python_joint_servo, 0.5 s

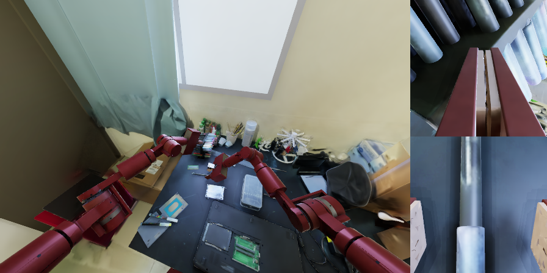R joints 155 -98 -105 -27 44 71 -71, 570 -15 24, 13 60 -79, 98 -20 0, 45. L joints 21 101 -31 -38 -47 35 -89, 720 34 137, 59 -54 -59, 43 -41 81, 0. Base. Camera 128 0 707, 75 1 -66, 1 -100 0
right.servo_j([2.710, -1.717, -1.826, -0.466, 0.762, 1.247, -1.245])
right.gripper.move(0.045)
left.servo_j([0.368, 1.761, -0.540, -0.666, -0.820, 0.615, -1.547])
left.gripper.move(0.000)
base.move(0.000, 0.000, 0.000)

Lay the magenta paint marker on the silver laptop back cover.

right.servo_j([2.710, -1.719, -1.826, -0.447, 0.765, 1.233, -1.258])
